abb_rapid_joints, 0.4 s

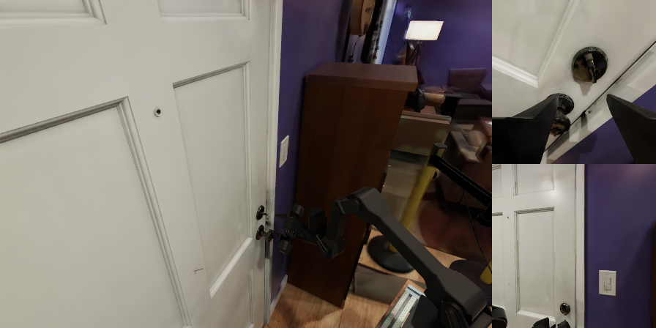R joints -16 162 72 79 -24 -36, 551 -85 -93, 97 15 -17, 22 -83 52, 60. Camera 125 483 612, 61 -60 -52, -71 -70 -3
MoveAbsJ [-16.1,162.1,72.1,79.0,-24.4,-36.3], vmax, fine, tool0;
g_MoveTo 60.3;

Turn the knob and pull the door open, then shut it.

MoveAbsJ [-16.9,163.4,73.1,68.3,-24.6,-2.5], vmax, fine, tool0;
g_MoveTo 76.4;
